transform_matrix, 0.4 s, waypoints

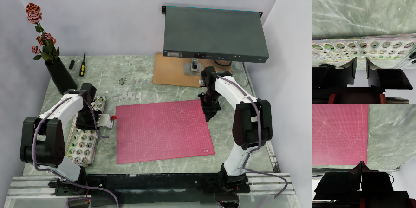R 283 -255 77, -1 -1 -100, 8 -100 1, 0. L 258 313 49, -2 1 -100, -99 11 2, 27. Camera -170 6 949, 52 -2 -85, -2 -100 1
right matrix: 0.997 0.082 -0.012 0.283 0.082 -0.997 -0.009 -0.255 -0.013 0.008 -1.000 0.077; gripper: 0.000
left matrix: -0.112 -0.993 -0.021 0.258 -0.994 0.112 0.007 0.313 -0.005 0.022 -1.000 0.049; gripper: 0.027

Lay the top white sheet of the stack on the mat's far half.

left matrix: -0.108 -0.994 -0.003 0.268 -0.994 0.108 0.002 0.312 -0.002 0.003 -1.000 0.021
